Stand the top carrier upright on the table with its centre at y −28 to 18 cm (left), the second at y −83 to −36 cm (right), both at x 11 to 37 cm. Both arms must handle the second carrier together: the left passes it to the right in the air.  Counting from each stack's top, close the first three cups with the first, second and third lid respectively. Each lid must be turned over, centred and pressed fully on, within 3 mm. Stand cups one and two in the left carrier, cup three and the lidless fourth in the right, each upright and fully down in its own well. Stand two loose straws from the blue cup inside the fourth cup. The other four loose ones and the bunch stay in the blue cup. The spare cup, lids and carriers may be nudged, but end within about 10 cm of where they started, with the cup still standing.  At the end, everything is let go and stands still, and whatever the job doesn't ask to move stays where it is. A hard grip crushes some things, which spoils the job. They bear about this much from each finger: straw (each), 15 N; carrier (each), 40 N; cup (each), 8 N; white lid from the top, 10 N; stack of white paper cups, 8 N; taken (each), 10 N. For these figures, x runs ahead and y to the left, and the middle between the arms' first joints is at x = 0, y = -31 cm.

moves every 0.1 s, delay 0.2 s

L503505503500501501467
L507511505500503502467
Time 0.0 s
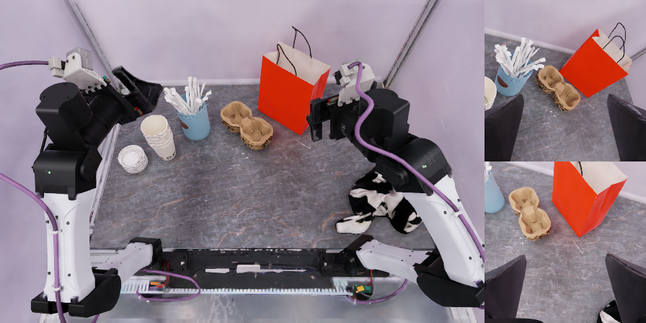C560 R543635362471533590594495533087 L441620367523517596586451488086

L513522510500506505475
L519527513501508507500
L518520512504508508500
L518518511506509509500
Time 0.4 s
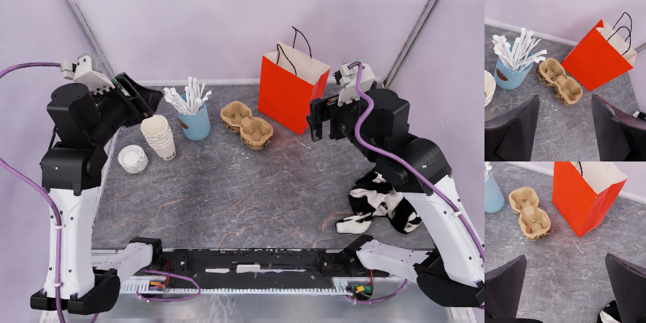C560 R543635362471533590594495533087 L444628369526523594587452488053

L516517511508509509500
L516517510508509509500
L517520508507511510500
L519521507508512510500
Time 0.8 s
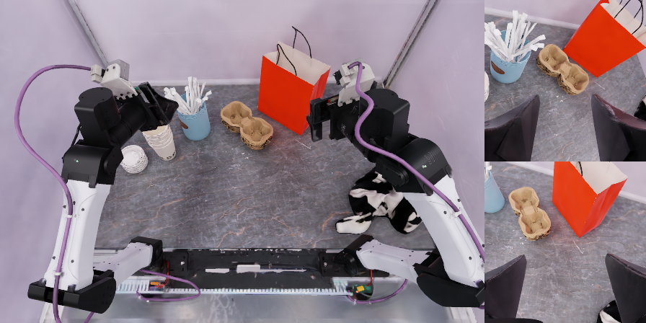C560 R543635362471533590594495533087 L449640372532528590589458482053

L518518506508512509500
L520522504507513509500
L520521503507514509500
L520521503507514509500
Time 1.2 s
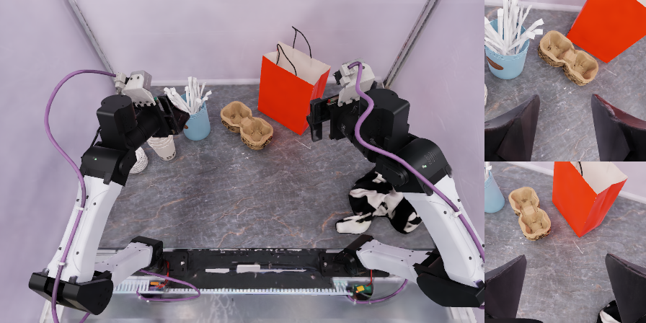C560 R543635362471533590594495533087 L454651374537533587590465474053

L521525503507514510500
L523526505507515510500
L522525507506514509500
L523526512505513509500
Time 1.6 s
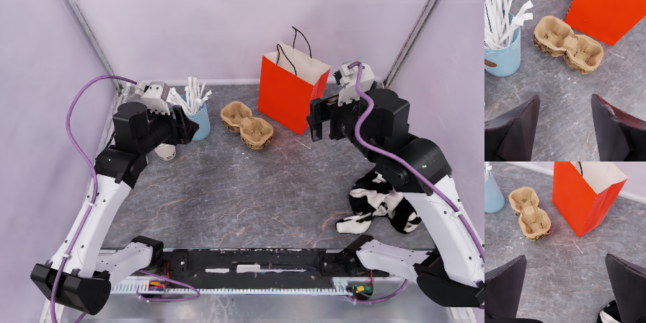C560 R543635362471533590594495533087 L459662374544537582589473464053

L524526515505513508500
L524525515506513507500
L525525519506512507500
L525523522506512507500
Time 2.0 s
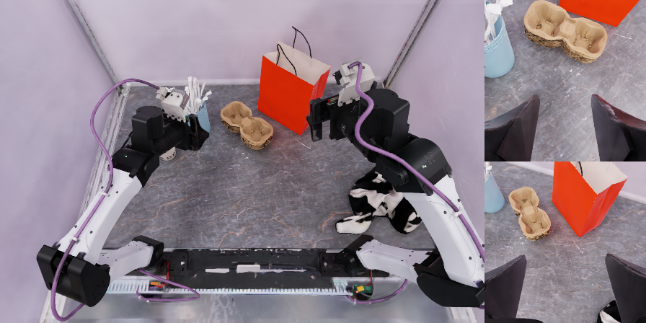C560 R543635362471533590594495533087 L465674377549542576587481455053

L526518524506511506500
L526518527506511505500
L527516529506511504500
L527512530507510503500
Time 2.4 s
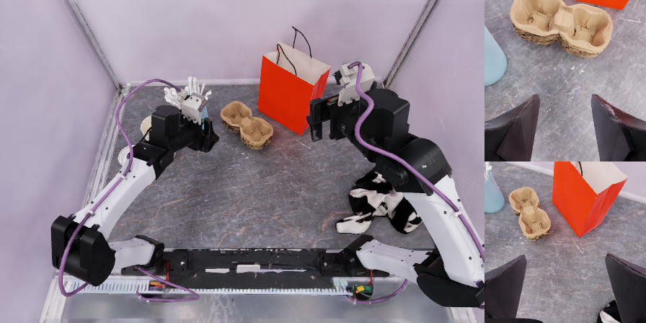C560 R543635362471533590594495533087 L471686382552548571584486447053

L529508533508510503500
L530501536509510502500
L530496538510509501500
L530497539509509501500
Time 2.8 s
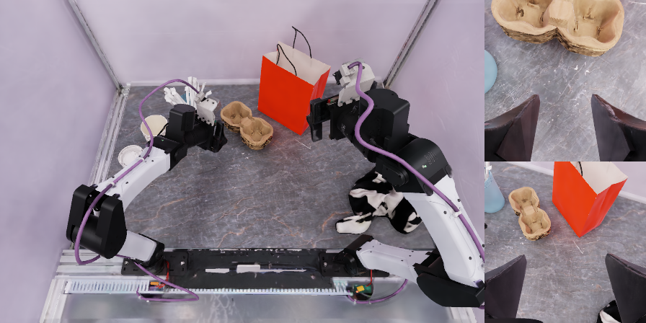C560 R543635362471533590594495533087 L476698389554554565581490442053

L530500539508509501500
L529500537508509501500
L530501538507509501500
L529501536507508501500
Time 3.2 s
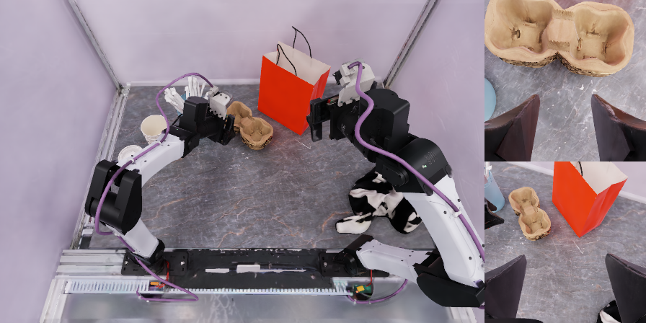C560 R543635362471533590594495533087 L483703399555555563578493437053

L528499534507508501500
L523496526507507500500
L520495521506506500500
L518493519506506499500
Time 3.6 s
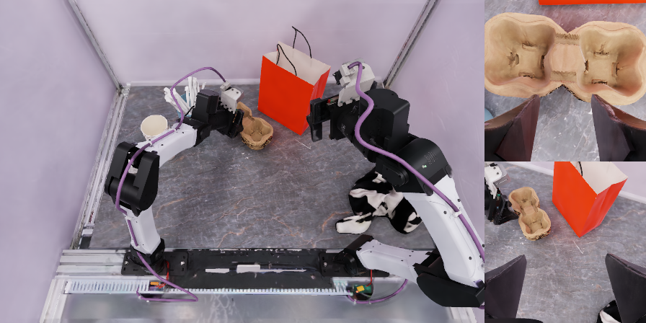C560 R543635362471533590594495533087 L489709409556557560575496434053

L518492519506506499500
L516494516505506499500
L515494513504505499500
L514493511504505499500
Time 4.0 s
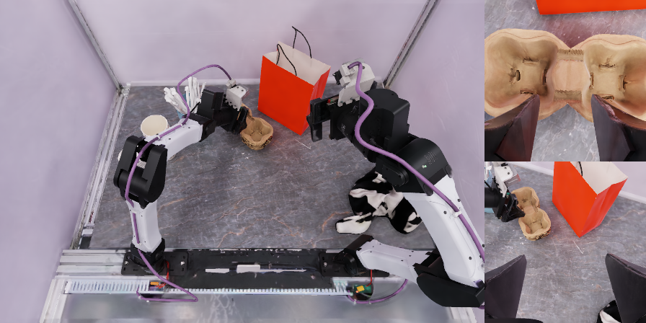C560 R543635362471533590594494533087 L492711414557557560573498432053

L514492510504505499500
L513493510504505499500
L513495509503505499500
L512495507503504499500
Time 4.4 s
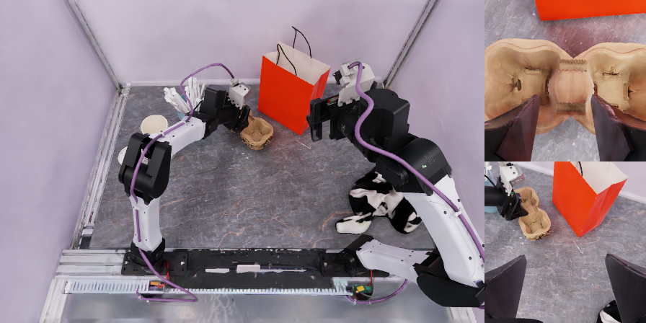C560 R543635362471533590594494533087 L494713416557556559573499431053

L510493505503504499500
L509491503503504499500
L509490503503504499500
L509490503503504499500
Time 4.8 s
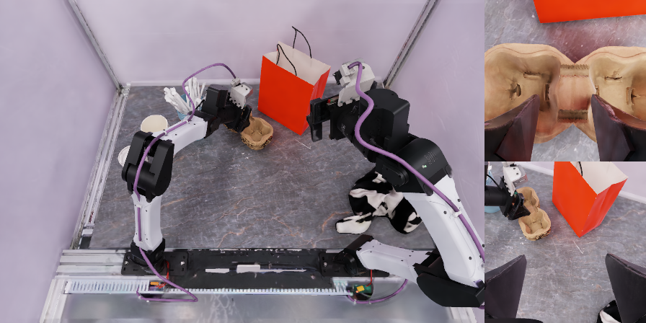C560 R543635362471533590594494533087 L495714418557557559572499431053

L509490503503504499500
L508492502502503499500
L505496500
hold
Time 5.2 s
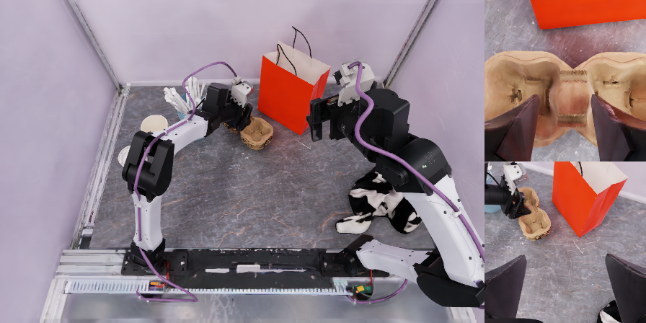C560 R543635362471533590594494533087 L496712419559555559571500429053

L499502499
L499502500
hold
hold
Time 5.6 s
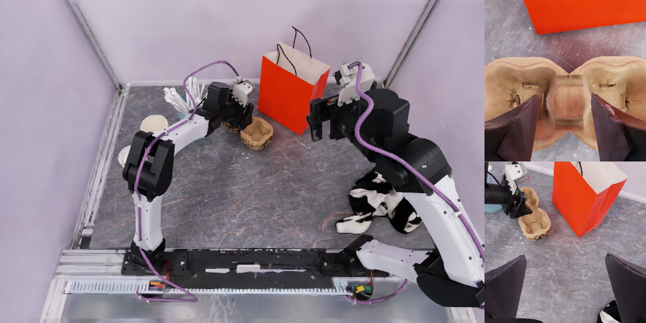C560 R543635362471533590594494533087 L497711418560555558570500428053

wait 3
L499501500
L500504499
L500508499
L500512498
L500514498
L500515497
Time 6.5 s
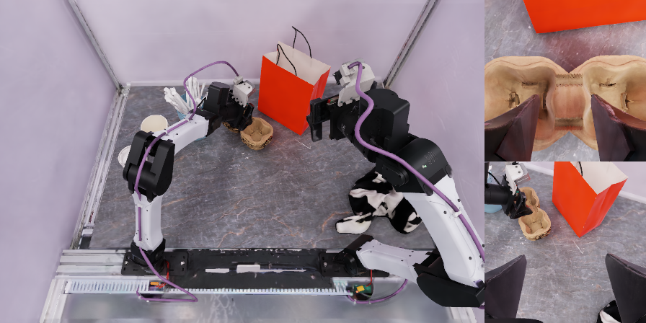C560 R543635362471533590594494533087 L497712418560555558569500428053

L500517496
L500518496
L500517497
L500516497
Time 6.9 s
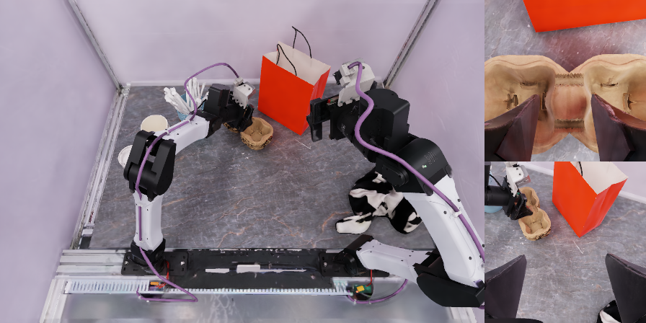C560 R543635362471533590594494533087 L497714418560555558569500428053

L500513497
L500510497
L500508497
L500508496
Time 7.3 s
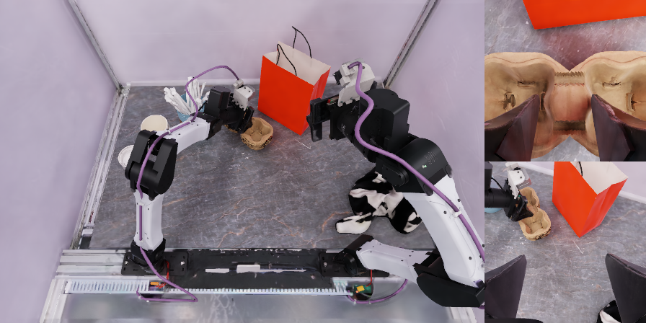C560 R543635362471533590594494533087 L497716419560555558569500428053

L500509496
L500509496
L500508497
L500504499
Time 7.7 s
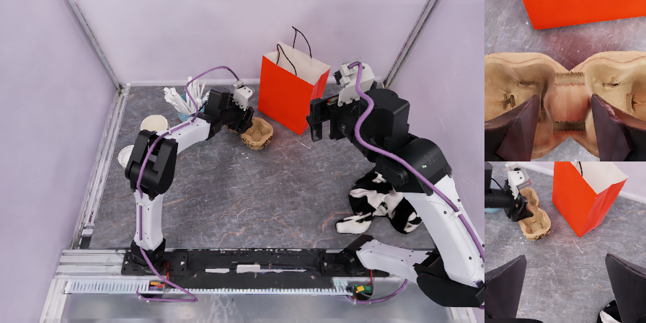C560 R543635362471533590594494533087 L497717418560555558569500428053

hold
hold
hold
hold
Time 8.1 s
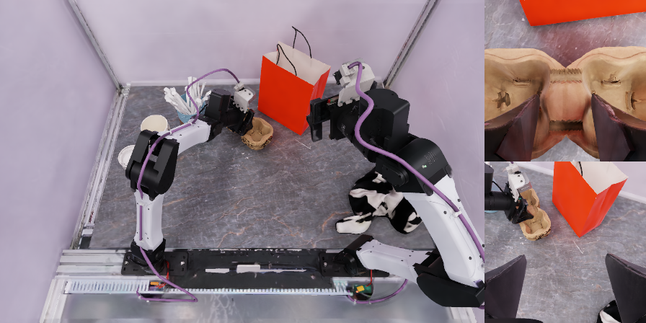C560 R543635362471533590594494533087 L497718418560555558569500428053

hold
hold
L499501499500499500465
L499501499500499500465
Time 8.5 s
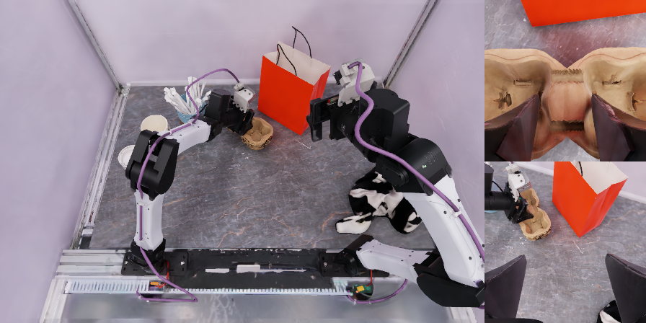C560 R543635362471533590594494533087 L497718418560554559570501428053

L500500499500500500475
L500499500500500500488
L499499500500500500489
L499499500500500500489
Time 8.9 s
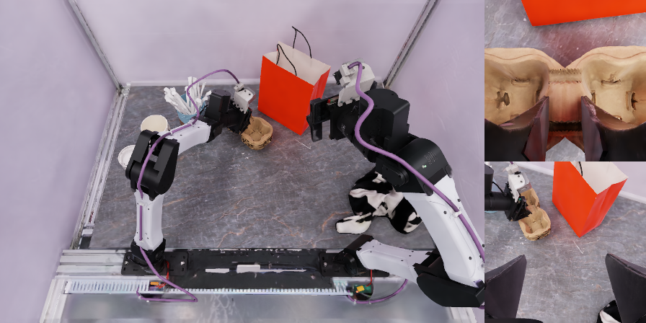C560 R543635362471533590594494533087 L497718418560554559570501428030

L499498500
L499496500
L499492500
L499487500
L499482500
L499477500
L499470500
L500463501
L500456502
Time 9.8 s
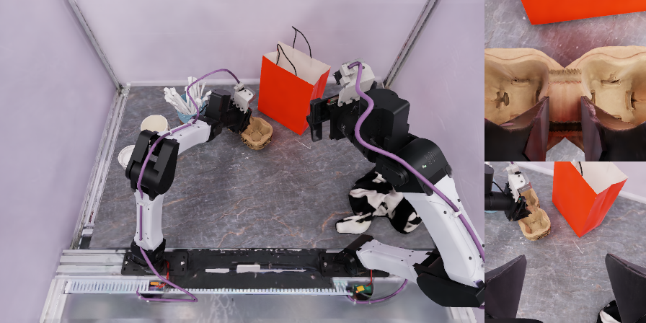C560 R543635362471533590594494533087 L497718417560555558570500428029

L500450502504500498490
L501450503505500498490
L501453503505500497490
L502459504505500497490
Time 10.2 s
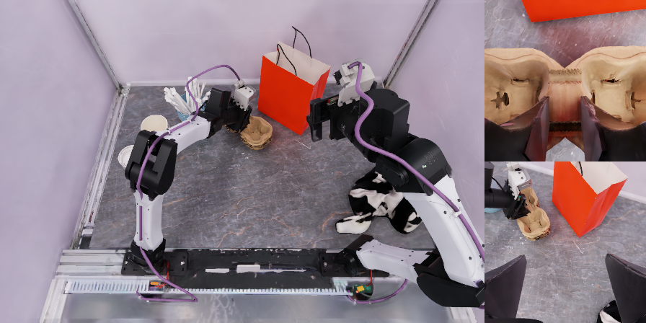C560 R543635362471533590594494533087 L497716417559558556570499428029

L501466503505500498490
L501468502505500498490
L501468503505500497490
L502467503506500497490
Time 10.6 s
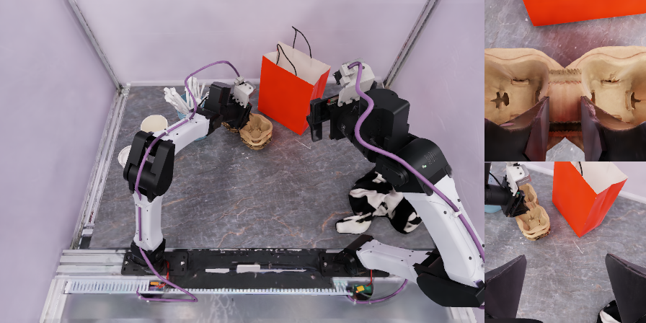C560 R543635362471533590594494533087 L497713417558558556570499429029

L502466504506500497490
L503468504506500497490
L502475504505500497490
L501490502
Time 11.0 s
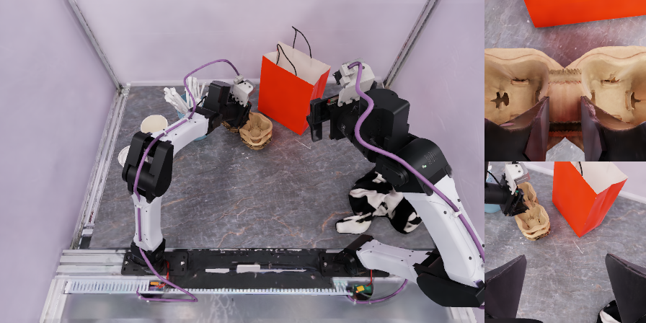C560 R543635362471533590594494533087 L497709417559557558570500429029

L501503500
L501509500
L501509500
L501509500
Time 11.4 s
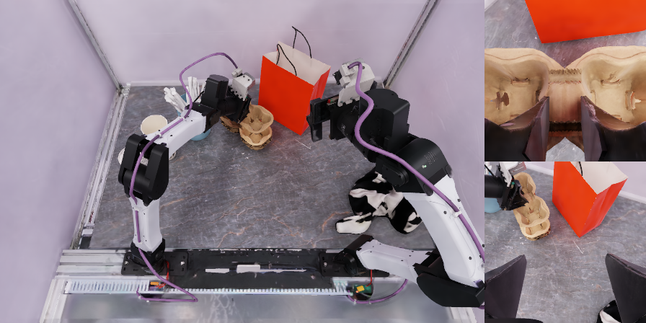C560 R543635362471533590594494533087 L497702418560553560570502429029

L501509500
L501509500
L501509500
L500509500
L501508500
L500507499
L500504499
L500502499
hold
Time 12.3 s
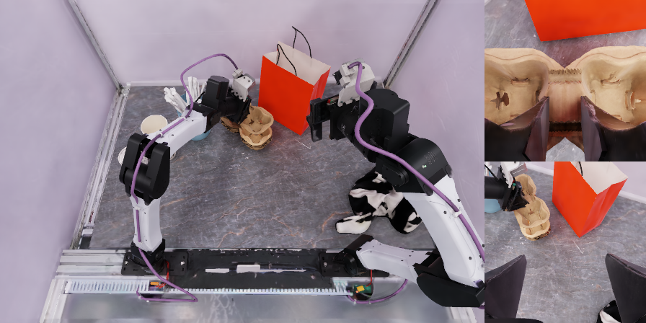C560 R543635362471533590594494533087 L497704418560554560570501429029

L500502499
L500503498
L500502498
L500502499
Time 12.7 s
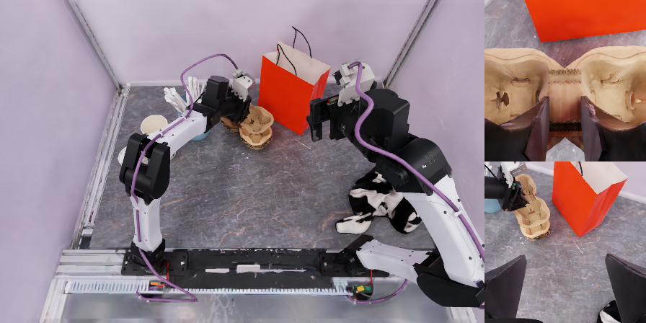C560 R543635362471533590594494533087 L497704418560553560570501429029

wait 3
L499499493499503501490
L498499486499505501490
L495498471499510501490
L491495459500514501490
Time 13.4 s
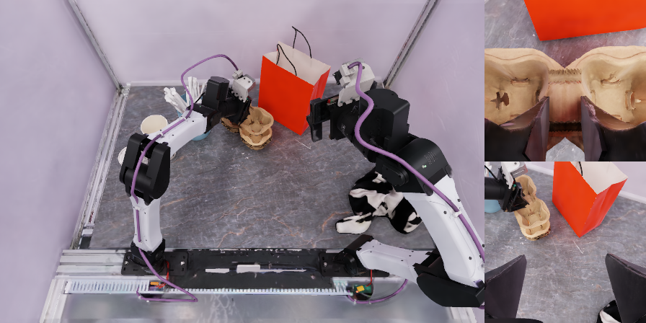C560 R543635362471533590594494533087 L497705418560554559570501428029

L492484461503514500490
L492474461506516499490
L493476459506517499490
L491483458504517500490
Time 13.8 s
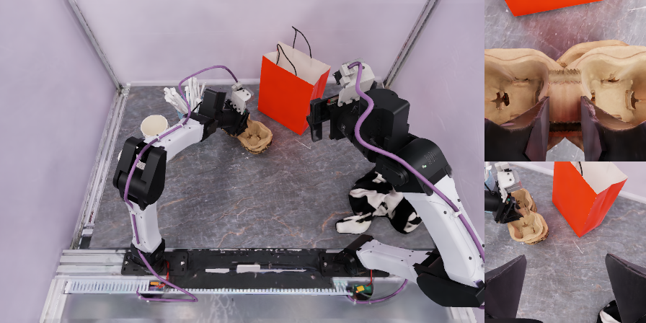C560 R543635362471533590594494533087 L496709407564558550563498422029

L491487456504518500490
L490490455504518500490
L489494455503518500490
L488497454503518501490
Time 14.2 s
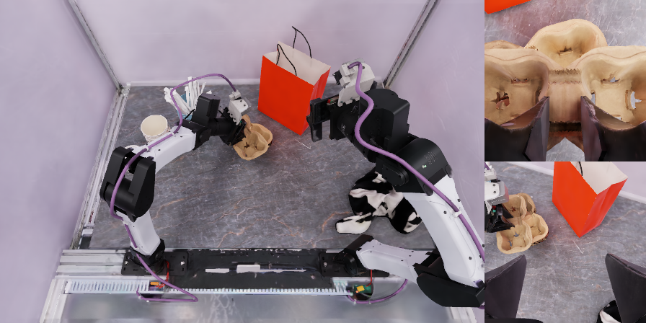C560 R543635362471533590594494533087 L494708394572556541551499414029

L489499455503518500490
L488502455502517500490
L488505455502518500490
L488507455502518500490
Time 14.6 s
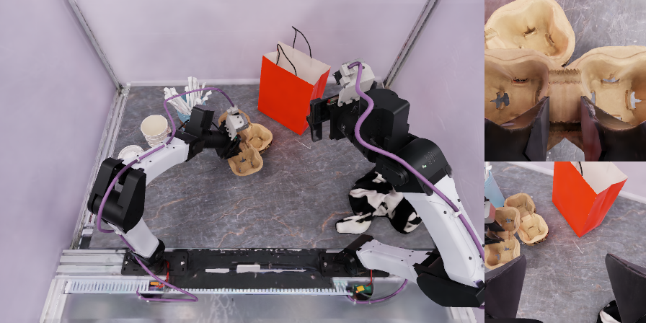C560 R543635362471533590594494533087 L492710381577557530537499407029

L489507457502517500490
L489510456501517500490
L489511456502517499490
L490512458501516499490
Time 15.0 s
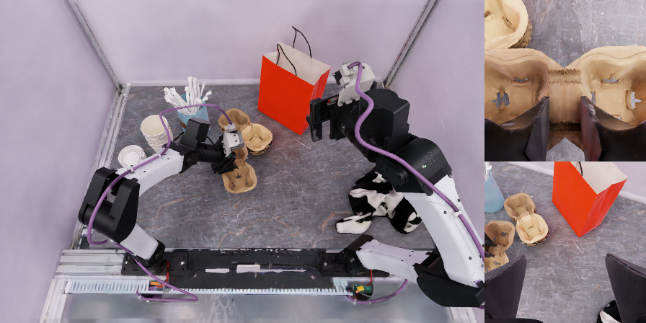C560 R543635362471533590594494533087 L489714368580557518523499403029

L491514460501515499490
L493512466501514499490
L495510470501513499490
L496507475501511498490
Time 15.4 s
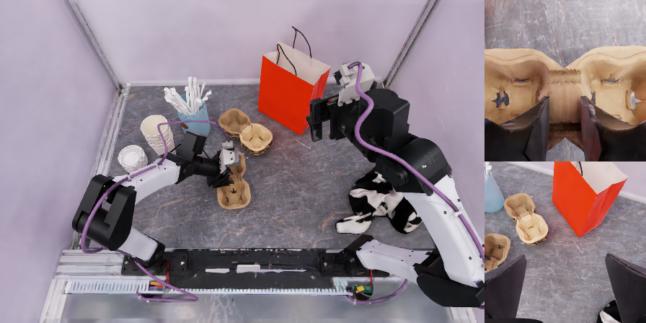C560 R543635362471533590594494533087 L486720357581558508511499401029

L497506481501509498490
L498505484501507498490
L499504488502506498490
L500504491502505497490
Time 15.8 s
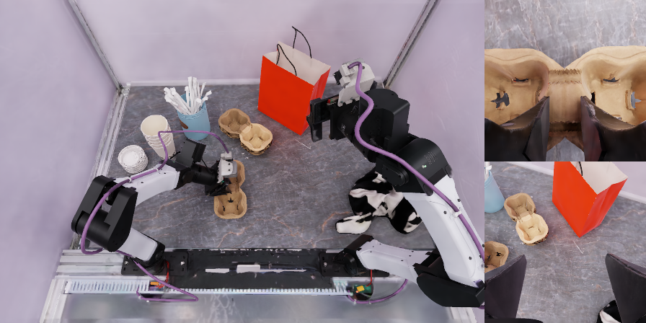C560 R543635362471533590594494533087 L484725352581559502504499400029

L501503492502505497490
L502503494501504497490
L502504495501504498490
L502505495500504498490
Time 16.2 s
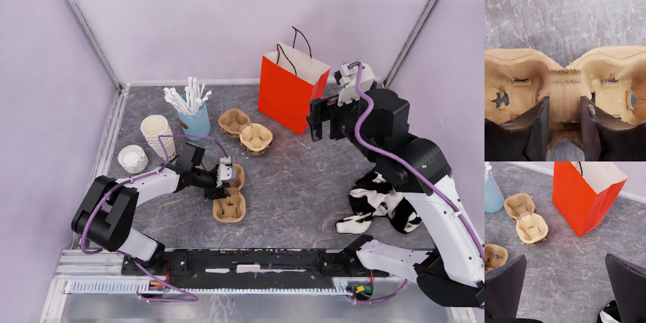C560 R543635362471533590594494533087 L484727350581558502502500400029

L501505494499504499490
L501503494499503499490
L500502493499503499490
L500502493499503499490
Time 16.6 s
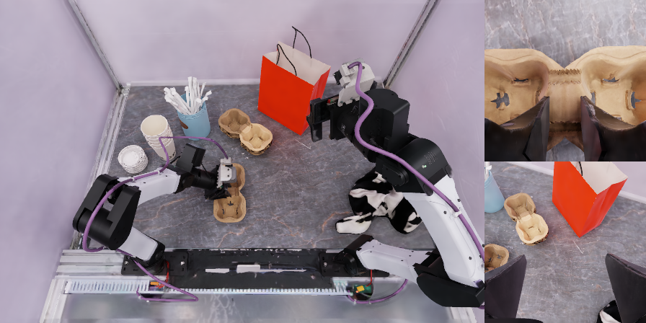C560 R543635362471533590594494533087 L484728351582558502501501400029

L500502493499503499490
L500503493499503499490
L499503494499502500519
L499503495499502500519
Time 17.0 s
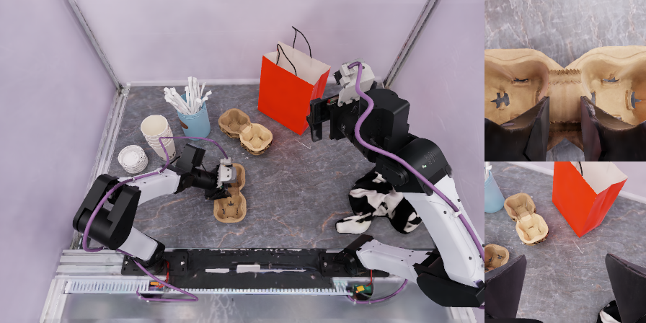C560 R543635362471533590594494533087 L484728350582557501501501400029

L498503496498501501516
L499500497
L500499498
hold
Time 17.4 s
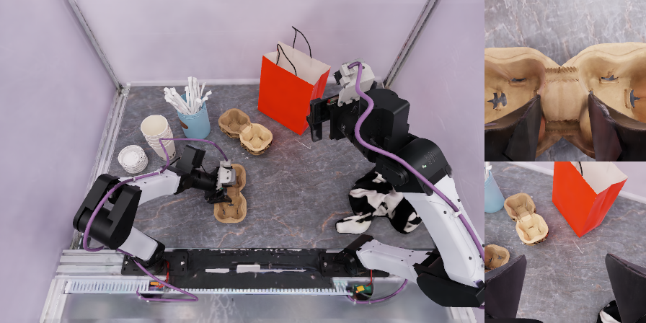C560 R543635362471533590594494533087 L484729349582557500499501400046

L501498501
L501498501
L501497502
L501497502
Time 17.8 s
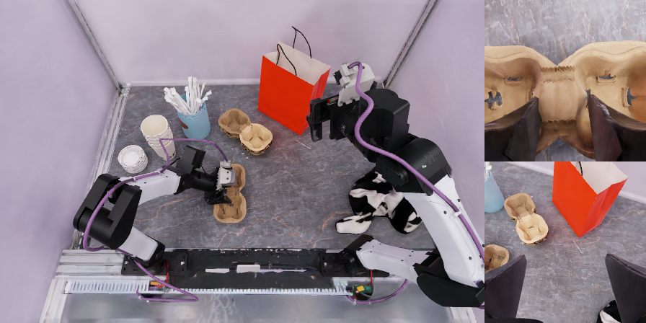C560 R543635362471533590594494533087 L484729348582557499499500400046

L501498502
L501498502
L501497502
L501498502
L501498502
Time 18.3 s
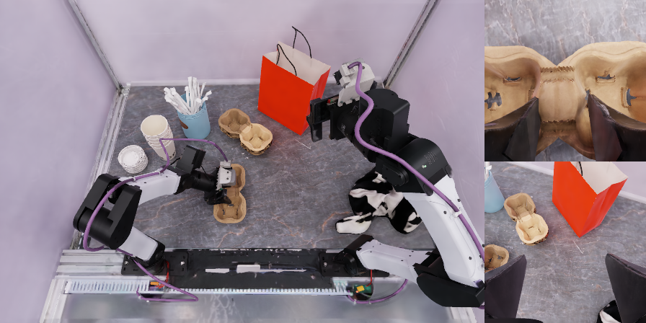C560 R543635362471533590594494533087 L484729348582557498499499400046

L501498502
L501499502
L500499502
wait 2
L500494501
L500489501
L500476501
L499465500
L499462500
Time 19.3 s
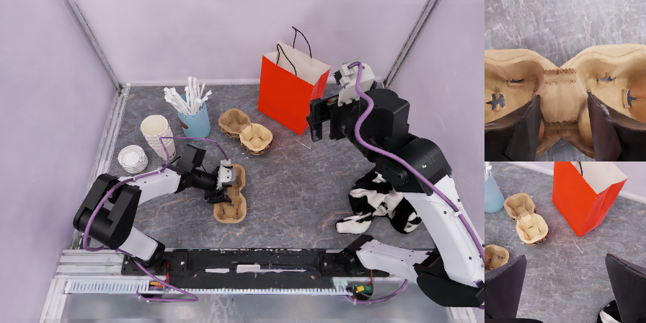C560 R543635362471533590594494533087 L484728349582557499498500400046

L498466499499499500500
L499480507497494501506
L500489517496489501506
L503492531497484501505
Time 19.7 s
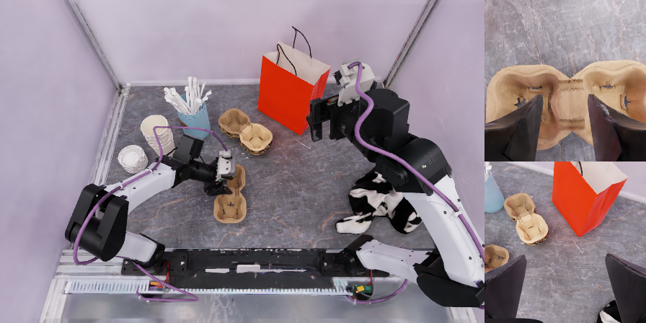C560 R543635362471533590594494533087 L485716352583556501499504400047

L505493543498480501500
L505495545500481501500
L505496549501479501500
L505495551502478501500
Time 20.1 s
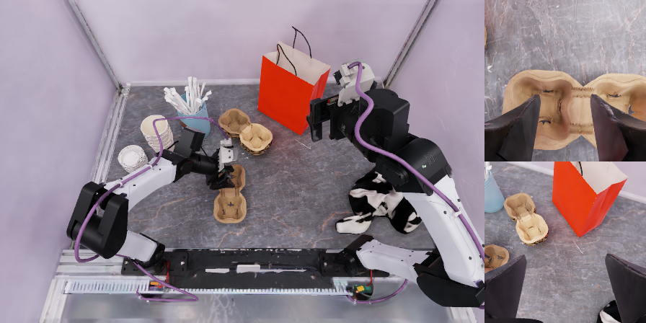C560 R543635362471533590594494533087 L487712358583555507509499400052

L504495549502479501500
L504495553503478501500
L504496555503477501500
L504497551503478501500
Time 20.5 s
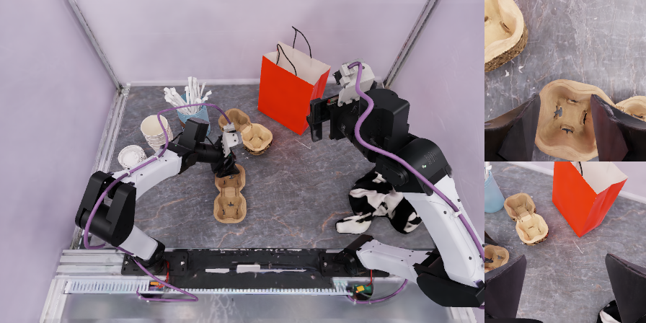C560 R543635362471533590594494533087 L490711370581556520526498403052

L504498552503478500500
L505499553503477500500
L505499549504479500500
L505500552504478500500
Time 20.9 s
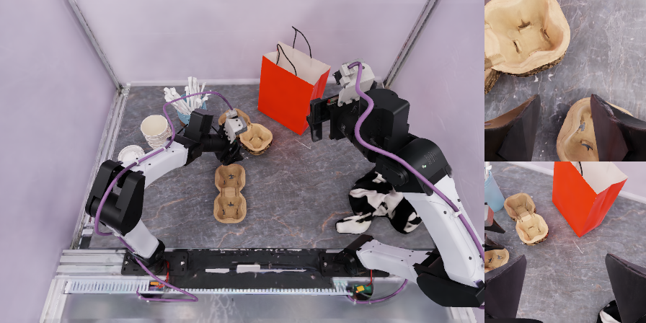C560 R543635362471533590594494533087 L492711382576556534542497409052

L504500549504478500500
L503499549505479500500
L501498538505483500500
L500498533505485500500
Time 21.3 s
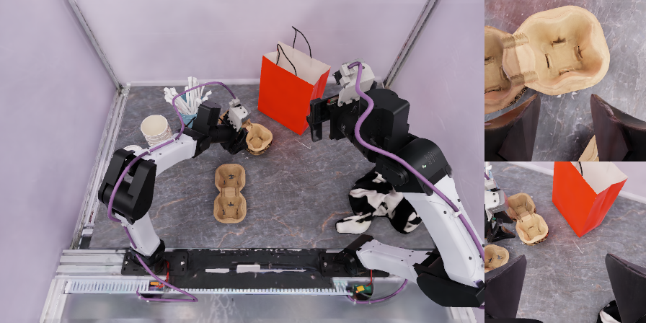C560 R543635362471533590594494533087 L494712394569557545557497418052

L499498530504486500500
L501498530505487500500
L500499528505488500500
L499499524504490500500
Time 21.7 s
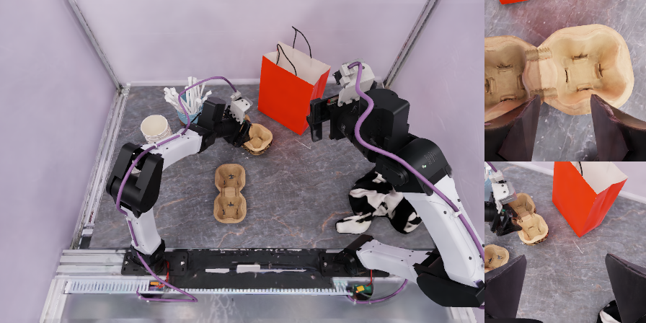C560 R543635362471533590594494533087 L495713402563557553565498424052

L499498522504491500500
L499496520505492500500
L499498519505492500500
L499500519504492500500
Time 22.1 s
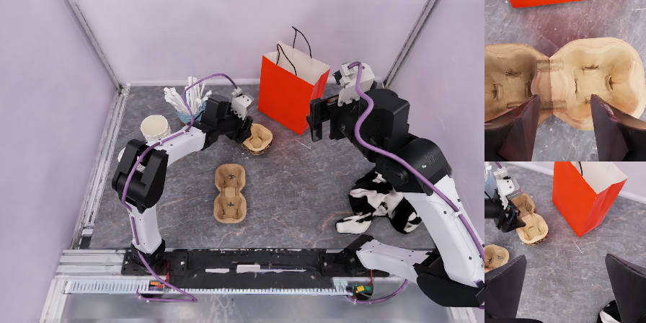C560 R543635362471533590594494533087 L496713406560557556570498428052

L499500518504492500500
L499499516505493500500
L498497513505494500500
L498496512505495500500
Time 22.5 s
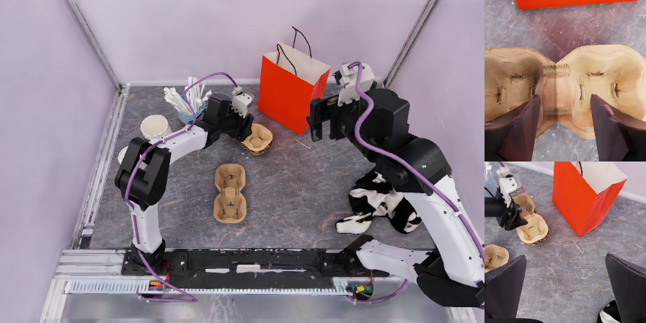C560 R543635362471533590594494533087 L496714408558557558572497431052

L498497511505496500500
L498497511505496500500
L498497509504496500500
L499499506503497500500
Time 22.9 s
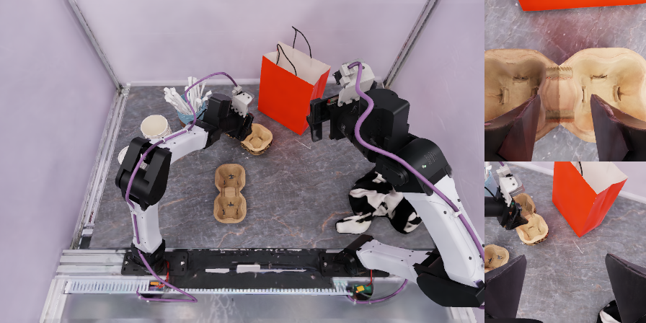C560 R543635362471533590594494533087 L496714409557556560573498432052

L499500503
hold
L500502499
L499503498
